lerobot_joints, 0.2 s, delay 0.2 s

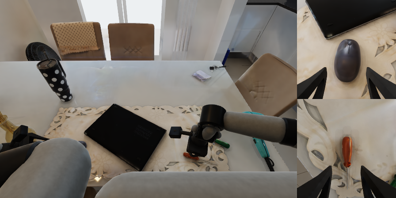R joints -32 50 -69 -126 18 78 -18, 331 -128 74, 0 0 -100, 94 -34 0, 41. L joints 23 88 -9 -73 60 -45 -72, 337 461 95, 40 -75 -53, -88 -47 1, 56. Torso joints 680. Base. Camera 64 58 652, 70 0 -72, 0 -100 0
{"right_j1.pos": -32.4, "right_j2.pos": 50.3, "right_j3.pos": -68.7, "right_j4.pos": -126.1, "right_j5.pos": 18.1, "right_j6.pos": 78.0, "right_j7.pos": -17.9, "right_grip.pos": 46, "left_j1.pos": 22.8, "left_j2.pos": 87.8, "left_j3.pos": -8.8, "left_j4.pos": -73.0, "left_j5.pos": 59.5, "left_j6.pos": -45.1, "left_j7.pos": -71.8, "left_grip.pos": 62, "t1.pos": 680.0, "forward.pos": 0.0, "left.pos": 0.0, "turn_left.pos": 0.0}

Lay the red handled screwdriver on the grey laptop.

{"right_j1.pos": -31.1, "right_j2.pos": 47.3, "right_j3.pos": -70.9, "right_j4.pos": -118.5, "right_j5.pos": 15.7, "right_j6.pos": 72.8, "right_j7.pos": -17.3, "right_grip.pos": 46, "left_j1.pos": 22.8, "left_j2.pos": 87.8, "left_j3.pos": -8.8, "left_j4.pos": -73.0, "left_j5.pos": 59.6, "left_j6.pos": -45.1, "left_j7.pos": -71.8, "left_grip.pos": 61, "t1.pos": 680.0, "forward.pos": 0.0, "left.pos": 0.0, "turn_left.pos": 0.0}
